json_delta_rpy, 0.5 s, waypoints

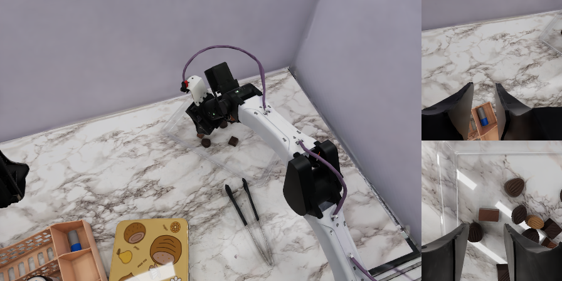R 594 -150 70, 50 42 -76, 62 -78 -3, 44. L 435 251 336, 89 -17 -42, -19 -98 1, 30. Camera 122 -9 765, 50 -18 -85, -33 -94 0

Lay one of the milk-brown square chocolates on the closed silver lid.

{"right": {"position": {"x": -2.2, "y": -2.0, "z": -14.3}, "rotation": {"roll": -1.0, "pitch": 1.0, "yaw": -0.5}, "grip": 0.52}, "left": {"position": {"x": 0.0, "y": 0.0, "z": -0.3}, "rotation": {"roll": -0.1, "pitch": 0.0, "yaw": 0.0}}}
